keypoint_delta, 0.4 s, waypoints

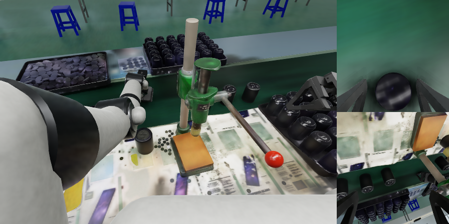R 330 284 297, -42 86 29, -89 -33 -30, 89. L -125 553 649, 7 80 60, 99 1 -13, 61. Base. Camera 545, 0 72 70, 100 0 0

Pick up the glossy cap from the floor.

R500500500504502501496498499 L499500502504500498495500499 B499500500
